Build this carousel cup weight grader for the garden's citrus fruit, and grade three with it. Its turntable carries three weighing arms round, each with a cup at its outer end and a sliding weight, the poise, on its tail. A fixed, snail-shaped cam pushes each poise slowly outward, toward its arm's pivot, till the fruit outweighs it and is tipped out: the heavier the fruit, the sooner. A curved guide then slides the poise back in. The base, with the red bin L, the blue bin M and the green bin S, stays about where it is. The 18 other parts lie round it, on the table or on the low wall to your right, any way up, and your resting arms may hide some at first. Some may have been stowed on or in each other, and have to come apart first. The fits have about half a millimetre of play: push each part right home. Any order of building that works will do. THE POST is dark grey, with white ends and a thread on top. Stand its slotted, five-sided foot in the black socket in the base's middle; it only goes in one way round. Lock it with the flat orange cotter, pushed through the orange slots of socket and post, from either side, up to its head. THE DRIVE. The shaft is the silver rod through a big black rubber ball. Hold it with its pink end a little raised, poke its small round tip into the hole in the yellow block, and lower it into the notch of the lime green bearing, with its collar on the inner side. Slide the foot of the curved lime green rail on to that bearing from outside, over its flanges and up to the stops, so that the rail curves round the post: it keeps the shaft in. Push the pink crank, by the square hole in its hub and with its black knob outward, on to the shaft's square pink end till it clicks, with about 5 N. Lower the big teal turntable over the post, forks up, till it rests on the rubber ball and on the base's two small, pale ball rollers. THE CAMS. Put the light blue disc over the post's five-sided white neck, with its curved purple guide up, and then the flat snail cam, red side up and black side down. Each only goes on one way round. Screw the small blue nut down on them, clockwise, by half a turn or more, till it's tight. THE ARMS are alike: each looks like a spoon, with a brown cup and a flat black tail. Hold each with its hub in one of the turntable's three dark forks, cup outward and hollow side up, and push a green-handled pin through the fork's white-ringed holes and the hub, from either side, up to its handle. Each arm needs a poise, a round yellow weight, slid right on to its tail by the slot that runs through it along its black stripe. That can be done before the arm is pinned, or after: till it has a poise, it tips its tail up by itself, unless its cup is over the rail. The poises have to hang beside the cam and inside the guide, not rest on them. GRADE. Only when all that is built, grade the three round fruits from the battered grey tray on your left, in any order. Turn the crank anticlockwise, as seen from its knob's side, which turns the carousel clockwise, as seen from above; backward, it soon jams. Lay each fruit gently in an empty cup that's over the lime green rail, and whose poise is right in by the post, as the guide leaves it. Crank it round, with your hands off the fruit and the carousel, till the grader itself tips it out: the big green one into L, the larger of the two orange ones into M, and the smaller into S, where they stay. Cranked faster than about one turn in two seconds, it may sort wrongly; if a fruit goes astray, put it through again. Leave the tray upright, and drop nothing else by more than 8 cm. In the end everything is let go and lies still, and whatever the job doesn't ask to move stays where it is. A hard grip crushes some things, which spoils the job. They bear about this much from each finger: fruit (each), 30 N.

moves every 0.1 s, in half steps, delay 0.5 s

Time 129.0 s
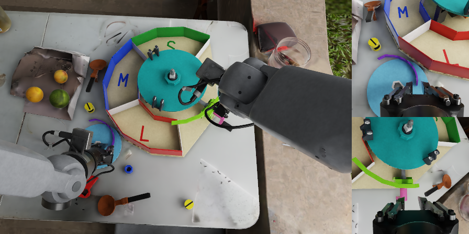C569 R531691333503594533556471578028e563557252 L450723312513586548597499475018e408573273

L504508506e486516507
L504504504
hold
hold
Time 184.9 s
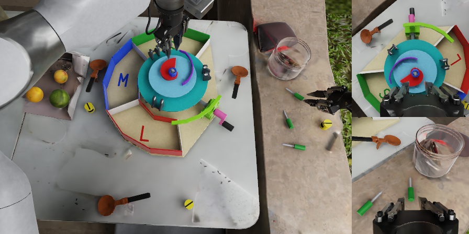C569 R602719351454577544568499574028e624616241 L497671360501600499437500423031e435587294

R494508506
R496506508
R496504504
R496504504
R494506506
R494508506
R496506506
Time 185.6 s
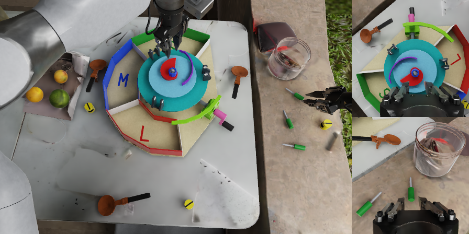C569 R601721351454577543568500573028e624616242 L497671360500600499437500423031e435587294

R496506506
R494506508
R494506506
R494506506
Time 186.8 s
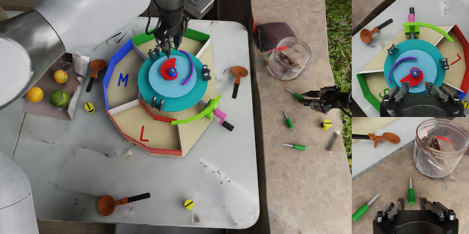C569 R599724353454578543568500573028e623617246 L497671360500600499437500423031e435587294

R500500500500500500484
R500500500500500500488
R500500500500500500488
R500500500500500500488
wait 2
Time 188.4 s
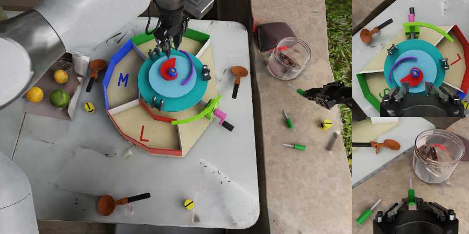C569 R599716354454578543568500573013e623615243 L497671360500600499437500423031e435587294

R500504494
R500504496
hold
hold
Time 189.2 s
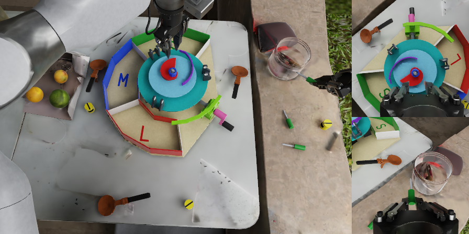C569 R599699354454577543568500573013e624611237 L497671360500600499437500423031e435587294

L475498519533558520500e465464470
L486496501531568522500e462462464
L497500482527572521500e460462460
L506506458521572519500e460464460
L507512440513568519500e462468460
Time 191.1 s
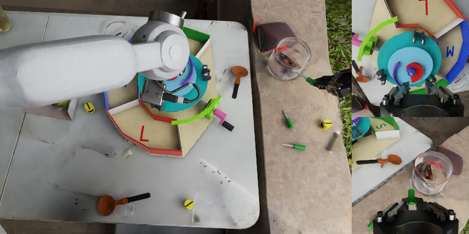C569 R599699354454577543568500573013e624611237 L494675352501590545403491521031e419572278

L477588363483558519500e485496489
L464590340479560519500e483496487
L447584329475558521500e483494485
L435578320473556523500e485496487
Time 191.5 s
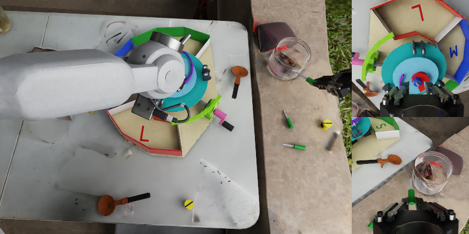C569 R599699354454577543568500573013e624611237 L494682343506590543410486542031e418571277

L427564328473550521500e485498489
L424550340473544519500e485498489
L429534366477536517500e489496489
L443522399483528511500e490498492
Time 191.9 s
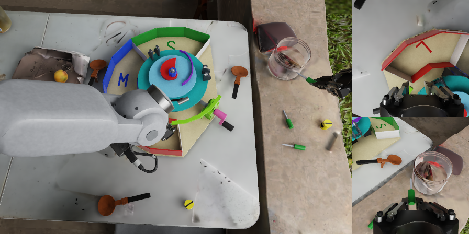C569 R599699354454577543568500573013e624611237 L489699315509595529438483577031e414571274

L465512440490516505500e492498494
L483504477496504504500e496500498
L496500498
hold
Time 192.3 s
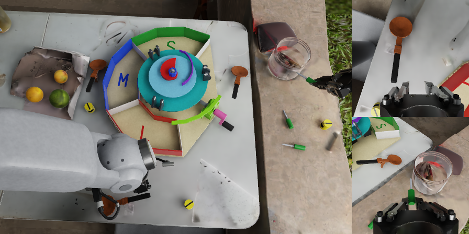C569 R599699354454577543568500573013e624611237 L475711282502600508471493595031e412570272

hold
hold
L502506500500502498500
L502514498498502498500
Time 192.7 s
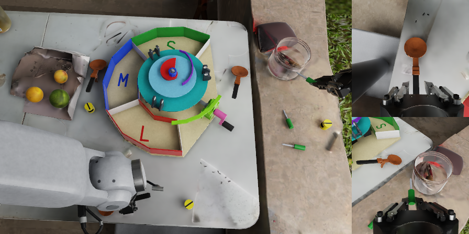C569 R599699354454577543568500573013e624611237 L469713271498600502480498598031e411570271

L500518496e538482498
L498516500e553472491
L492512506
L496510504
L498510500e526492501
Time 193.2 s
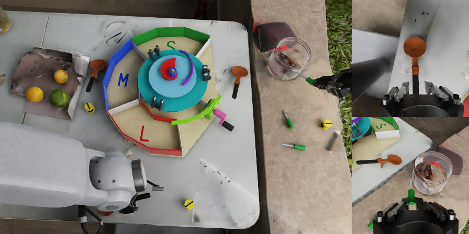C569 R599699354454577543568500573013e624611237 L469714271498600502481498598031e411570272

L498512500e528492501
L496510504
L498506502
hold
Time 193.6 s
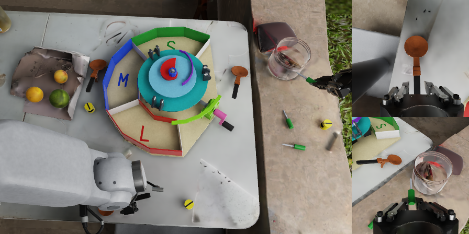C569 R599699354454577543568500573013e624611237 L469717271499600501481499598031e418567272

hold
hold
L498502500500500500469
L498502500500500500469
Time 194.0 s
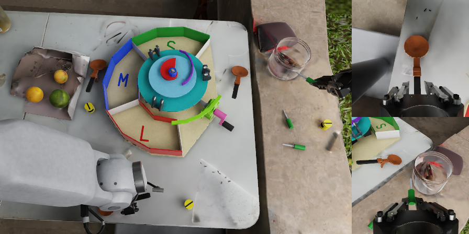C569 R599699354454577543568500573013e624611237 L469719271499600501481499598031e421567273

L498500500500500500481
L500500500500500500487
L500500500500500500487
L500500500500500500487
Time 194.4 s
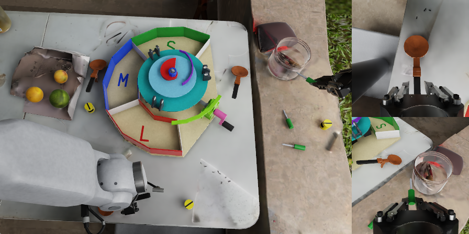C569 R599699354454577543568500573013e624611237 L469719271499600501481499598026e421567273

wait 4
L500466500
L500434500
L506416508
L508416506e488444385
L508416508e500444378
L499414516506500500490
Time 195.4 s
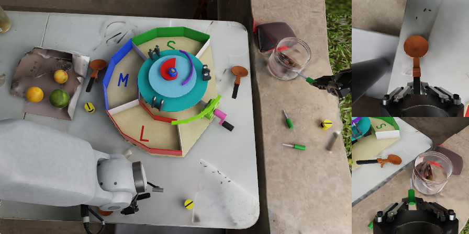C569 R599699354454577543568500573013e624611237 L469718271498600500481499598014e420566271

L501448512
L507482510e501492474
L504496502e511494489
hold
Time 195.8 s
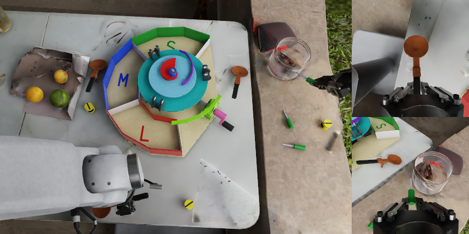C569 R599699354454577543568500573013e624611237 L469703269499600499481501598014e414558255

hold
hold
hold
hold
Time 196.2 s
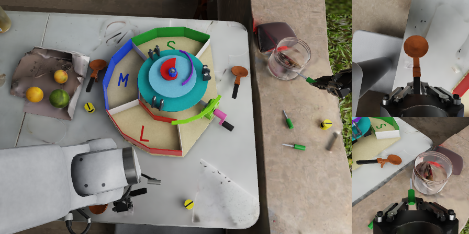C569 R599699354454577543568500573013e624611237 L469694271499600501481499598014e412554243

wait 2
L508500506502500498490e500502504
L527496527504496492490e497506516
L551490553509488486490e490512532
L572482580513482479490e484520545
L583474598515478475490e479528553
L584468616517470473490e475534563
L578462628517462473490e475542567
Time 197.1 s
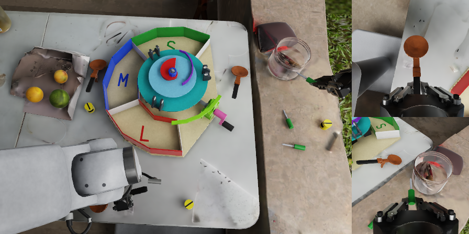C569 R599699354454577543568500573013e624611237 L470694273500600502480498598014e413554243

L563460631513456473490e473548567
L543462632509454476490e471552567
L520470627505450480490e473556563
L500478616503448484490e473556557
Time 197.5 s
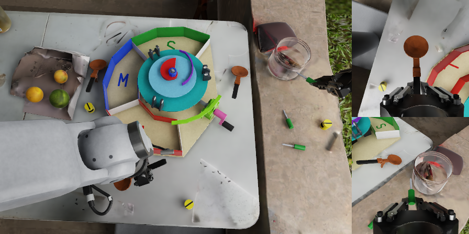C569 R599699354454577543568500573013e624611237 L484690290513598514465492593014e410559252

L483488599499452488490e474554549
L474496579495458490490e476550539
L469500561494464494490e480542531
L472504543494472496490e485532523
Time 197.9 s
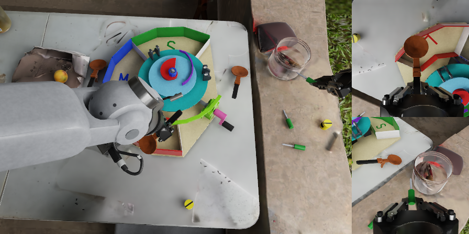C569 R599699354454577543568500573014e624611237 L495682317522593529436491576014e405568264

L483504523496484498490e491520514
L494502510498494500490e496510506
hold
hold
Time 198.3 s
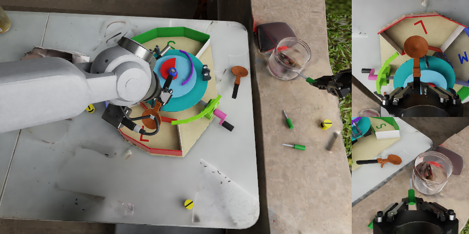C569 R599699354454577543568500573014e624611237 L490680336518592535414497551014e400578274

hold
hold
L502514504e502508508
L507540514e511518523
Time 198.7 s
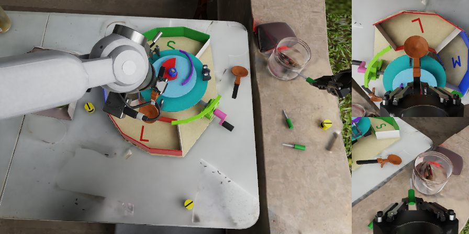C569 R599699354454577543568500573014e624611237 L487680340515593535409499542014e399581276

L509548516e515520527
L502530506e507510514
L500508502
hold
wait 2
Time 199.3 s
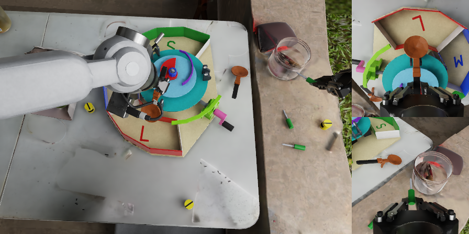C569 R599699354454577543568500573014e624611237 L489684342516592535409499542014e400583279

L500504502
L500508500500500498490
L498506500
L496504498
L498506500
L498510500
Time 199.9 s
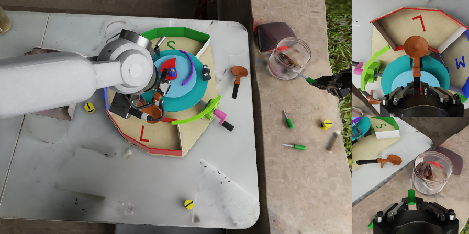C569 R599699354454577543568500573014e624611237 L489687343515593534409499542014e401584280

L498512498
L498512498e508492498
L498512498e508490498
L496510500
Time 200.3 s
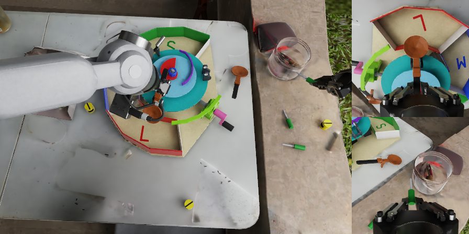C569 R599699354454577543568500573014e624611237 L489687343516592535409500542014e400585281

L498510500
L498512498
L498512498
L498512498
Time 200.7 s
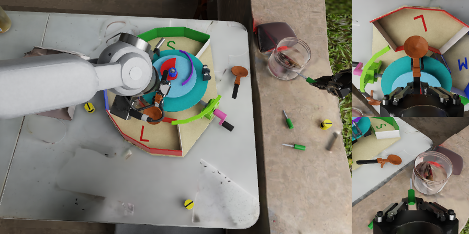C569 R599699354454577543568500573014e624611237 L489689343516592534409501542014e401585281

L498512498
L498510498e510490499
L500506496e510490497
hold
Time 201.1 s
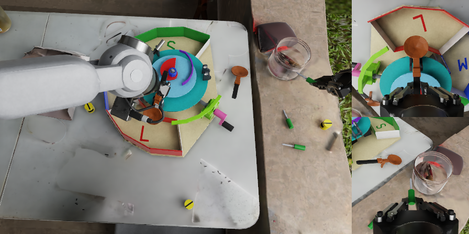C569 R599699354454577543568500573014e624611237 L489691343516592535409500542014e402585281

hold
hold
R437486509500496506490e495494512
R297458516497484520490e484484537
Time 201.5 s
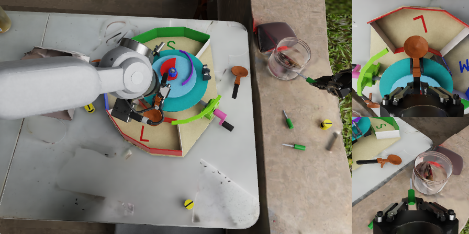C569 R599699354454577543568500573014e624611237 L489693343516592535409501542014e402585281

R186438494492472530490e475476561
R291464479493478518490e482484539
R375488468494486510490e489492523
R445496487496496506490e495498512
R466494490
